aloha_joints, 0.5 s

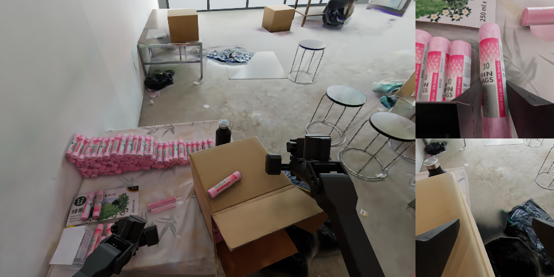R joints -1 69 76 -44 0 1, 356 -292 296, 80 -2 -60, -3 -100 -1, 86. L joints -25 49 19 -31 -23 -35, 205 263 31, 56 16 -81, 27 -96 -1, 21. Camera -61 -25 819, 71 1 -71, 0 -100 -1
[-0.430, 0.848, 0.324, -0.550, -0.393, -0.606, 0.25, -0.017, 1.212, 1.335, -0.766, 0.000, 0.015, 1.00]

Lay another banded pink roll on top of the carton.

[-0.435, 0.832, 0.367, -0.599, -0.389, -0.602, 0.13, -0.017, 1.212, 1.335, -0.766, 0.000, 0.015, 1.00]
